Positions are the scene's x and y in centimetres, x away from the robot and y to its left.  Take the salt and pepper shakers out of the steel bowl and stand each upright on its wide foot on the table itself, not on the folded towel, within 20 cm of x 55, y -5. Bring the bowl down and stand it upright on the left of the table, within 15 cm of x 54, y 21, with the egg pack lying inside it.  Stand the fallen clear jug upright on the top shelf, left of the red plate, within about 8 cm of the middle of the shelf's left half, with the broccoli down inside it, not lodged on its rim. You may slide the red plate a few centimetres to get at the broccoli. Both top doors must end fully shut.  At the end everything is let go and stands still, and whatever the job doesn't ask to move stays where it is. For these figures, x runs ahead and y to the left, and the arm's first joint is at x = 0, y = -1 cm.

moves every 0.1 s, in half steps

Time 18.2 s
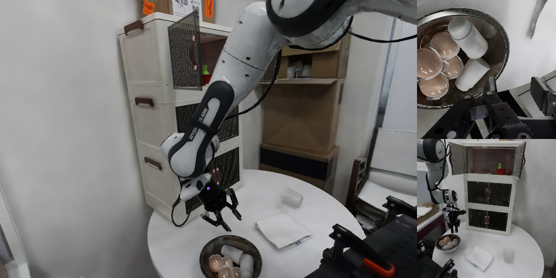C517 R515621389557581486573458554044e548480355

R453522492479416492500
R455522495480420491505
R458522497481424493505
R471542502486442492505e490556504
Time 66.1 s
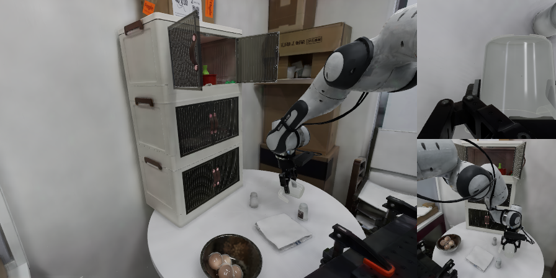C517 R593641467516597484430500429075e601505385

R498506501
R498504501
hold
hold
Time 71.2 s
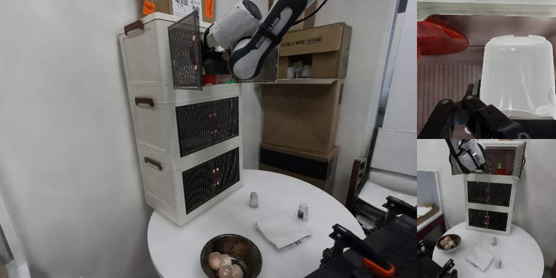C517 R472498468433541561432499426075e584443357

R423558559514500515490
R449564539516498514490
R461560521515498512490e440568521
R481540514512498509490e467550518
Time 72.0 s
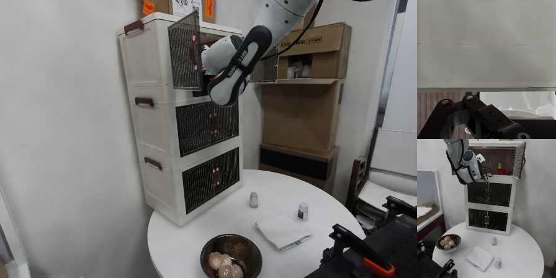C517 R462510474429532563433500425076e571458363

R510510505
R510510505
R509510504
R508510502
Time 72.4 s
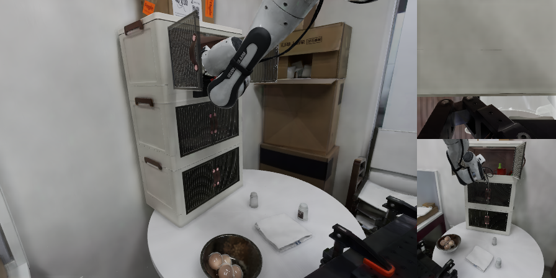C517 R462510474429530563433500425075e571459363

R508510502
R507510500
R507510500
R507510500
R507510500496502498514
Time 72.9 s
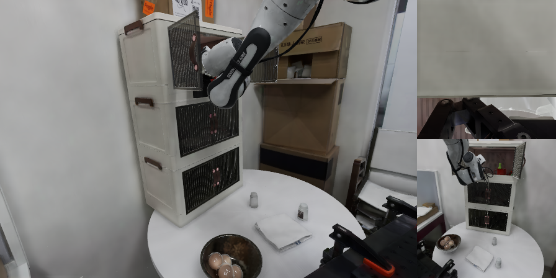C517 R462510474429530564433500425075e571459364

R507510500496502498511
R507510500496502498511
R506506499499500498506
R502492499
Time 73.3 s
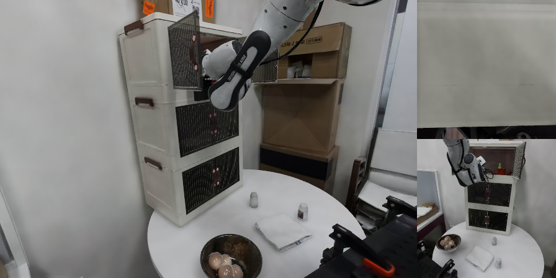C517 R463514475430532564433500426086e571460364

R501482497
R498480497
R498482497
R498484497
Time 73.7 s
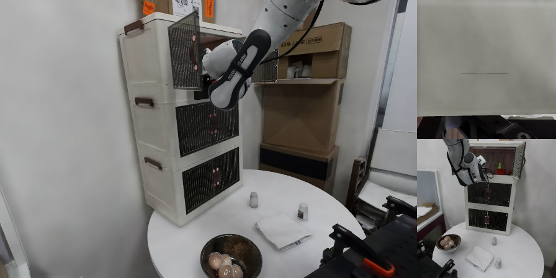C517 R464512475430531564433500426086e571459364

R498492497
R500498496
R511498484
R523496472
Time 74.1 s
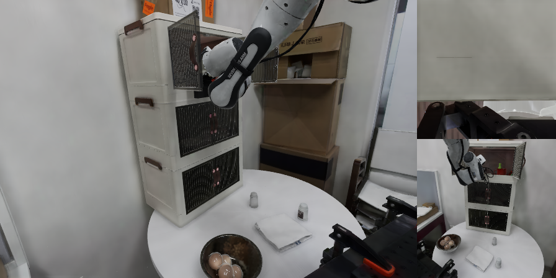C517 R464511474429531564433500426086e571458363

R541486456
R560478444
R584468434499504494500
R603462427498506489500
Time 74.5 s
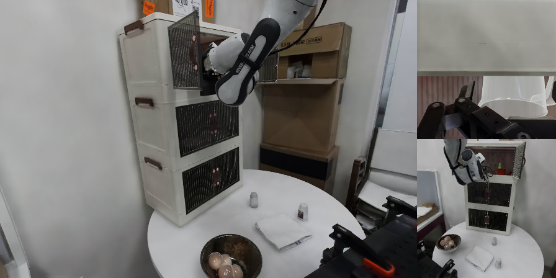C517 R469508470429531563434500425086e573452360

R623458443504512476491e557386413
R638458462509514464491
R639470497513516449477
R636482527519516439484
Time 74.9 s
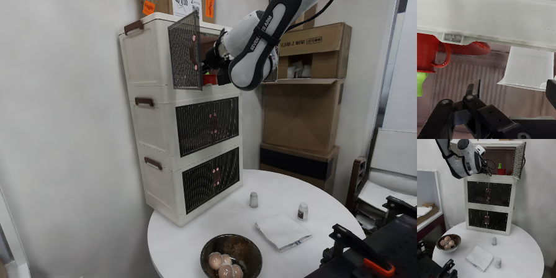C517 R488501467439538570431518430070e580438348

R626488552521518435472
R613492565524518436482
R596498575524520436478
R585500584524522436485
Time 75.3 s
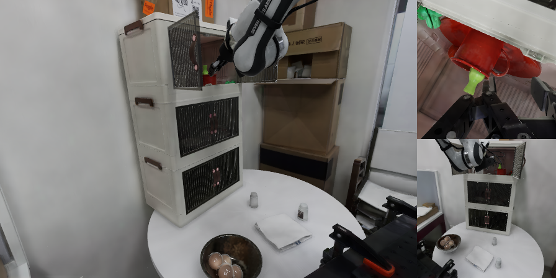C517 R508499477462546580435548441042e576434340

R570502598525526438493
R557500615527530437500
R532500628527530441500
R513500635529530444500
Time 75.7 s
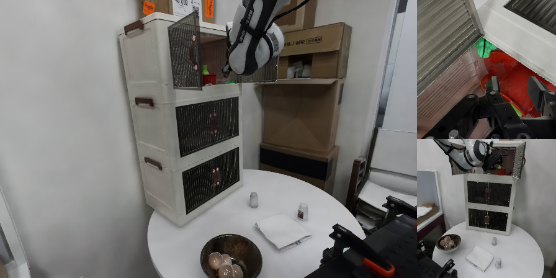C517 R523501490490548587444569455038e561442336

R485506629528526454500
R467514619526522463500
R455518596522516475500
R452518579519510481500
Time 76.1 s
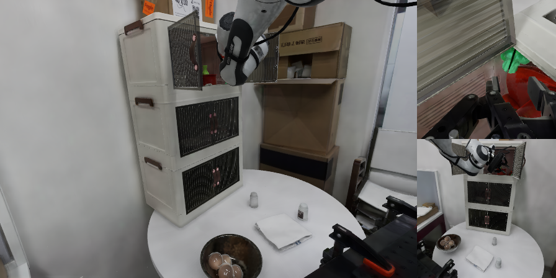C517 R524503504509541591453582467038e548459340

R457510557514506489500
R466502540510502494500
R469498526506500499500
R473496517
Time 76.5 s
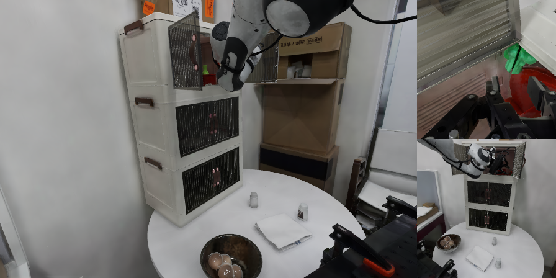C517 R523504509512538592457585471038e545466343

R472496512
R473500510
R476502507
R483506506
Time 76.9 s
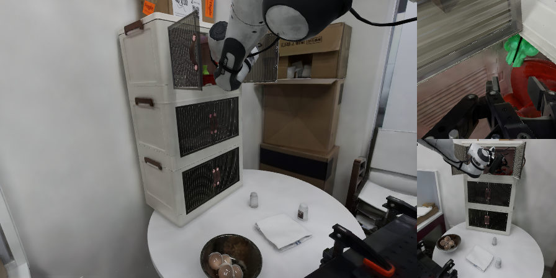C517 R520503509512537592456585471038e545467344

R491504505
R500502504
R504498502
R504496500
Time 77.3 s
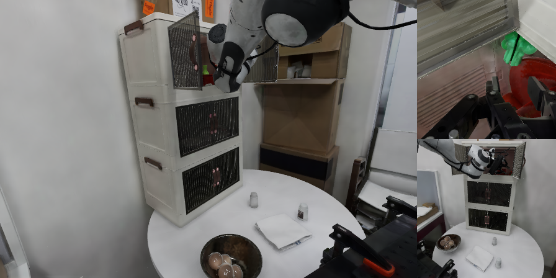C517 R519505510512536592456585472038e544469345

R501496497
R500498496
R500498496
R500498496
R500500496
R500500496
R500498496
R500500496
R500500496
R502500496
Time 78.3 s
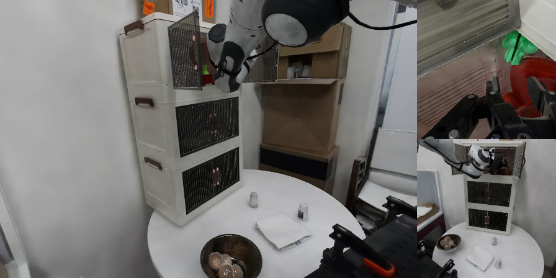C517 R519504510512536592456585472038e544469345

R502500496
R503500498
R503500498
R503502498
R502502496
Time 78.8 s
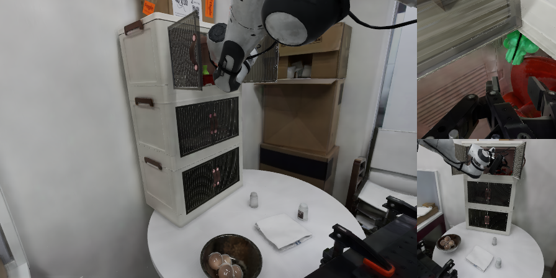C517 R519504510512536592455585472038e545469345

R501502497
hold
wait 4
R506508510494502501500
R512518519486506504500
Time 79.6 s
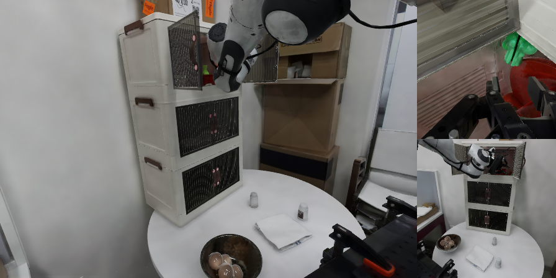C517 R520505510512538592455585472038e545468345

R519530531475510506500
R520532544469512507500
R517526551469510507500
R518530552469510507500
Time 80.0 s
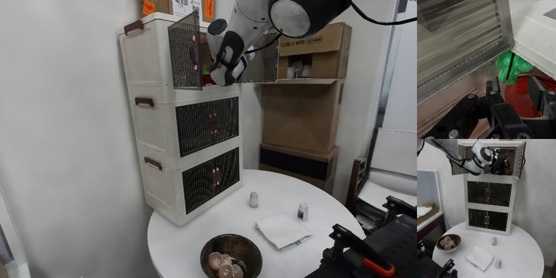C517 R524509513517551584450578463038e550467351

R513528548475508506500
R507526542478506506500
R498520532486502504500
R493518523492500502500
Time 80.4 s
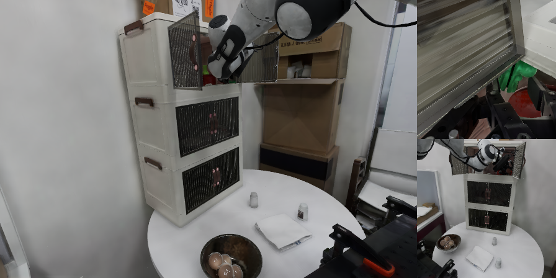C517 R527511517519559578446573458038e556468357

R490518518
R491520515
R492522514
R495520515
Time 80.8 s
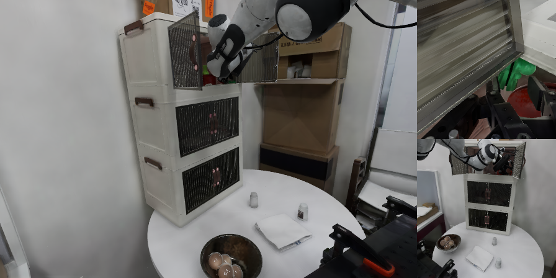C517 R526511518519560578446573457038e556468358

R495516515500498500462
R496512512500498500462
R494512506498498501464
R494514501498500501473
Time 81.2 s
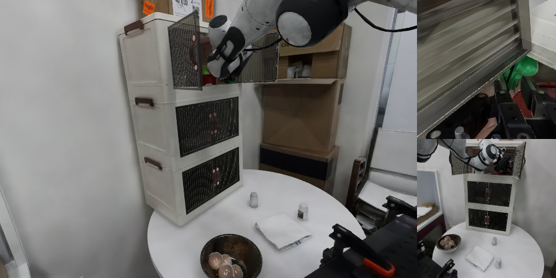C517 R526511520518560578446573457015e557470360

R496518498497500499478
R504514500497502499492
R514506503
R517496504
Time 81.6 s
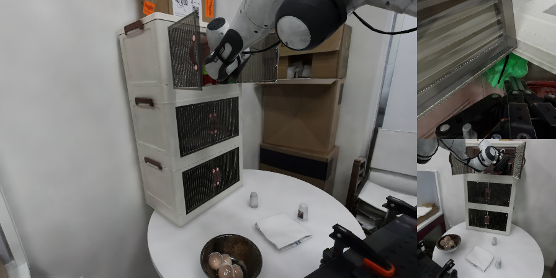C517 R524514519517561578446572456000e557472360

R515494502
R515496502
R515496502
R515494502
R515496502
R513488502506498499500
R509482499511494498500
R502470496521488496500
R499458491530484496500
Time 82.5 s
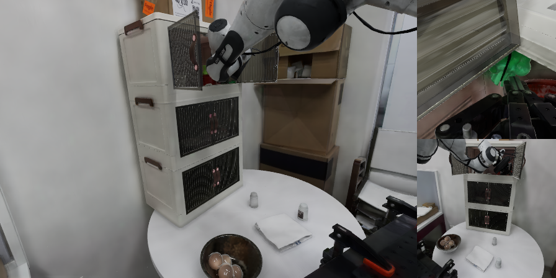C517 R523513520515557581447574458000e556471360

R493448481536480494500
R483440473539476495500
R476436465540474496500
R472436463540474496500
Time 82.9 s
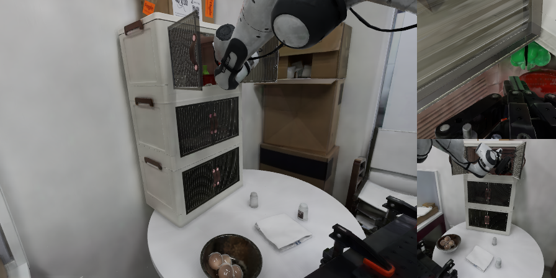C517 R522507520507543590454581465000e553470356

R475440464538476498500
R476446465535478500500
R478456469528482499500
R480462472523486500500
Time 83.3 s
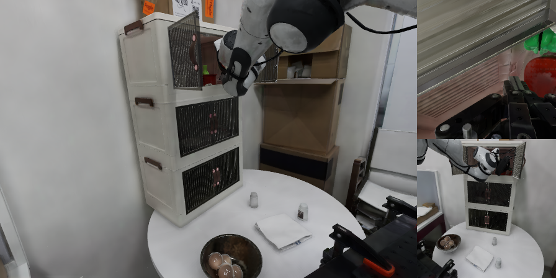C517 R520501518498527596459588475000e549472353

R483468475515490502500
R485472479511492503500
R485476479507494503500
R486476481505496504500
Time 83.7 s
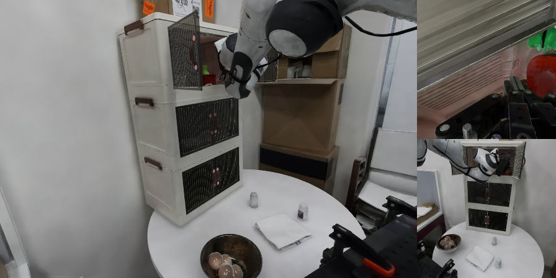C517 R520500517496523597460589477000e548473353

R486478481505496504500
R486478481505496504500
R488484484
R493490488
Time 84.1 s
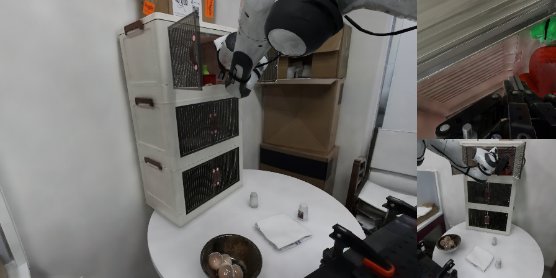C517 R518498516494521598459589478000e548472351

R498496492
R502498496
hold
hold
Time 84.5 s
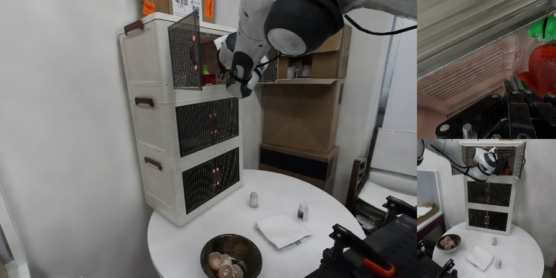C517 R518498515494521598459589479000e547472350

hold
R498496501
hold
hold
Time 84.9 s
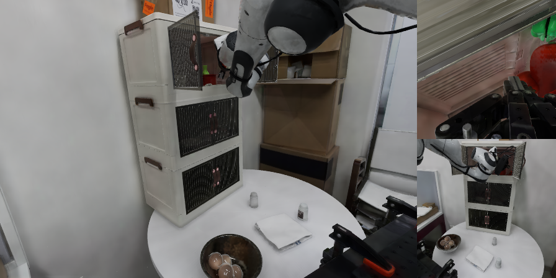C517 R518497515494521598459589479000e547472350

hold
R498504501
R498504501
R498504501
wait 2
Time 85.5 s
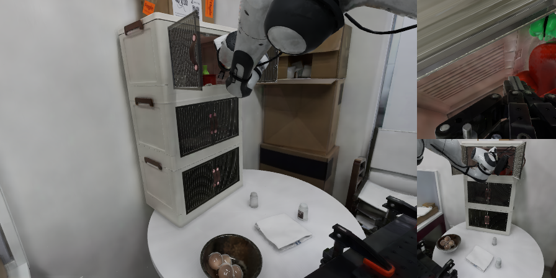C517 R518498515494521598459589478000e547472350

hold
hold
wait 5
R499496487497496502500
R500492474493492507500
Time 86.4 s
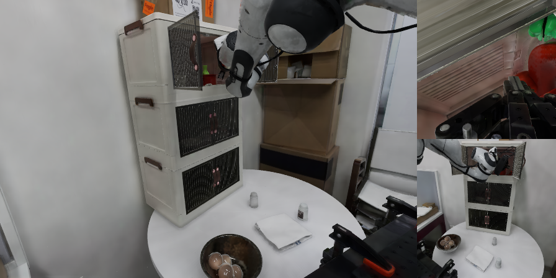C517 R518498515493522597458588477000e548470350

R503484444486486516500
R508476418480480521500
R502480396474476530500
R489486380468472536500
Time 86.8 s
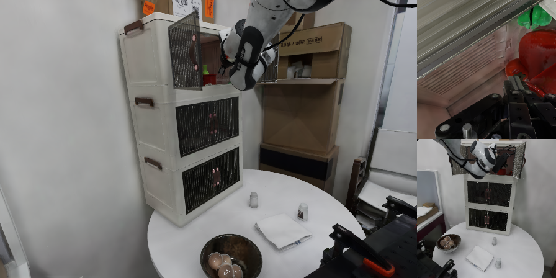C517 R516495507482529594452581466000e556456349

R467502377466470540500
R448516382465470543500
R441532396463472544500
R440546410462476545500
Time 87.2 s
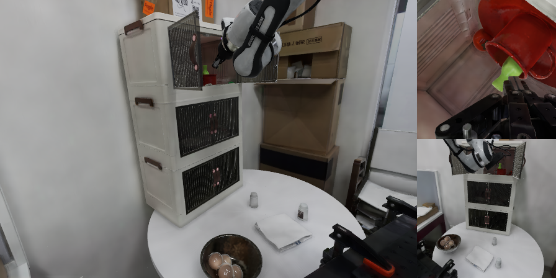C517 R505493491460538584446564445000e574441348

R447564441456484543500
R452578468450492538500
R458590500448498530500
R472578520458504523500e573554584
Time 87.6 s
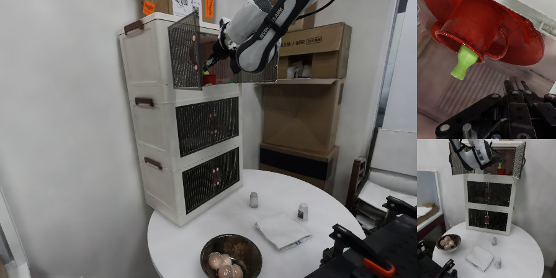C517 R495496482447546572444545430000e589439355

R466582540454506524500e567580597
R463588554453508522500
R458596558453506522500
R465594557458506519500
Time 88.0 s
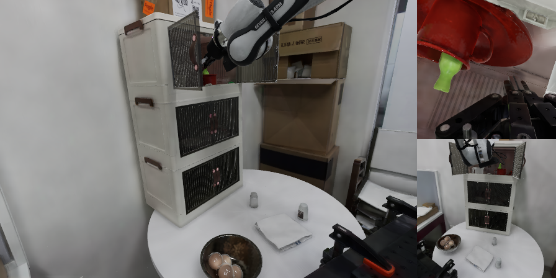C517 R489499484445554563442529424000e597446364

R470594551462506519500
R483588541471506513500
R492580533479506511500
R501574525484506508500
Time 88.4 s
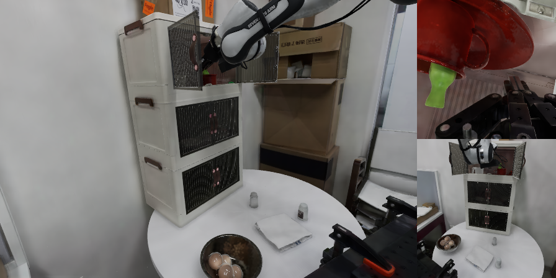C517 R485501488442556559441520422000e598453369

R504572518484506505500
R507570515484506505500
R507570515484506505500
R506562513488504503500
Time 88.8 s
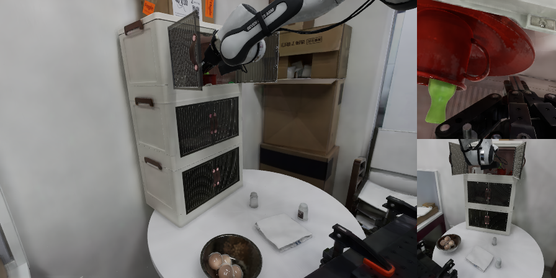C517 R486506489442558557439516422000e598455371

R502546511492502502500
R502524508
R500504504
R498492501
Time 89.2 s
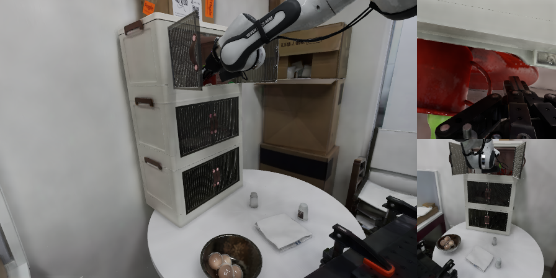C517 R486511491442559556439513422000e598458373

R498488497
R500492496
R502498496
R508500498
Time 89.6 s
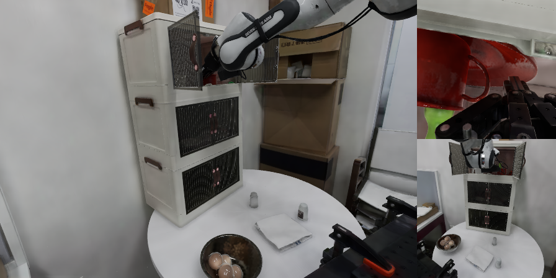C517 R485510491441559556439513422000e597458373

R508500498
R507498496
R504498495
R501500494
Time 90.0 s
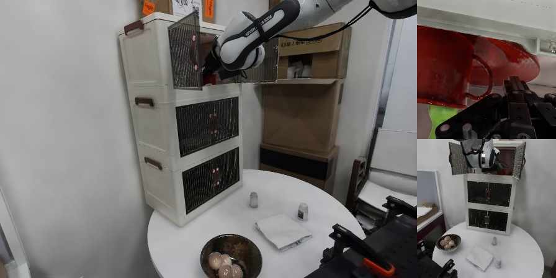C517 R486510491442559556439514422000e597458373

R500504493
R501506494
R501504494
hold
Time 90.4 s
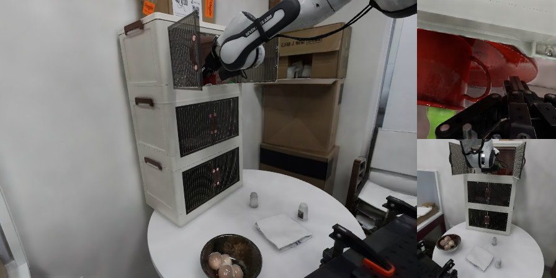C517 R486510490442559556439514422000e597457372

hold
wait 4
R501506502
R499512503
R499512503
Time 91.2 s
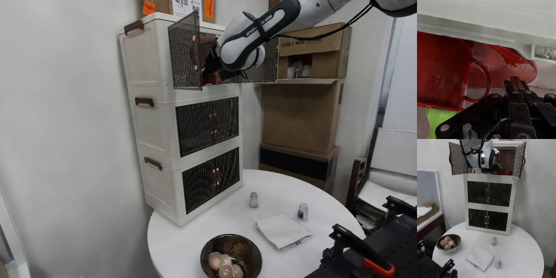C517 R486511490442560556439514422000e597457372

R497514502
R495516503
R492512502
R490512504
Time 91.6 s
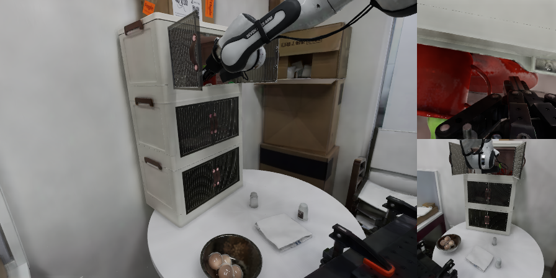C517 R487513490443561556439514422000e597457372

R489512505
R487512506
R487512506
R485514507
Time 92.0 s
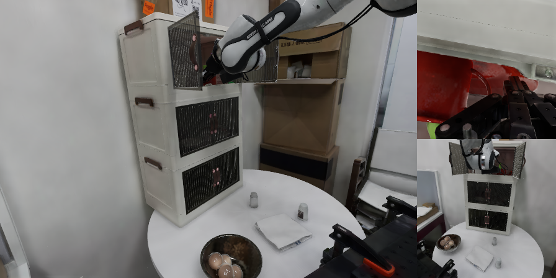C517 R487514490443561556439514422000e597457372

R485514507
R484514505
R483514506
R483516506
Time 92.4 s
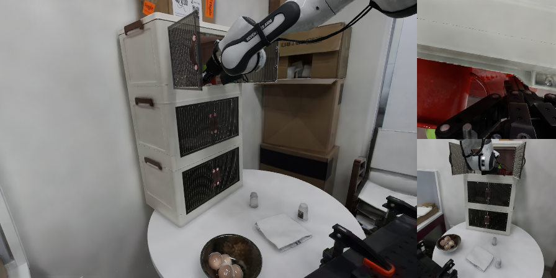C517 R487515490443561556439515422000e597458373

R484516508
R484518508
R483520506
R480520503
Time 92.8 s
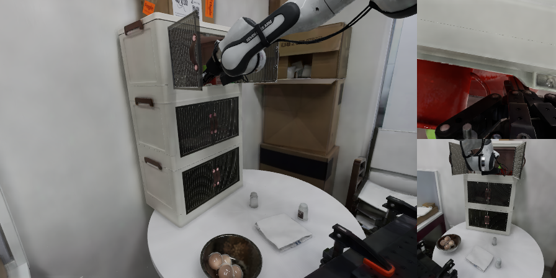C517 R487515490443560556439515422000e597458373

R476520499
R500500500500500500500
hold
hold
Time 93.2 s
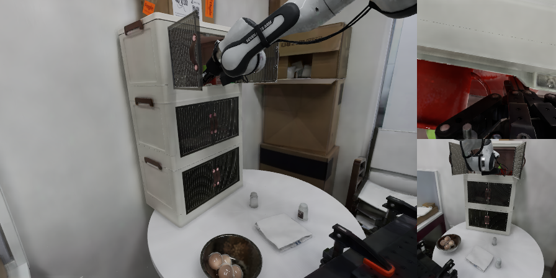C517 R487515491443560557439515422000e597458373

hold
hold
R496500498
R496500498
R491506496
